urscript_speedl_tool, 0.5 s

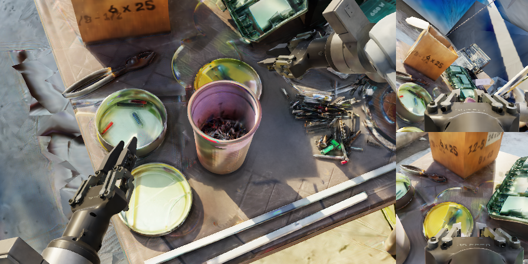R 125 881 639, -57 70 42, 58 -2 81, 27. L -103 747 389, 29 16 94, 73 -68 -11, 27. Camera 966, 0 88 48, 100 0 0

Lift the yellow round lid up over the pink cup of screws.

speedl(in_tool([0.000, 0.022, 0.114, 0.09, -0.14, -0.04]), a=5) # right
rq_move(190) # right
speedl(in_tool([-0.027, 0.064, 0.052, -0.22, -0.04, -0.26]), a=5) # left
rq_move(190) # left
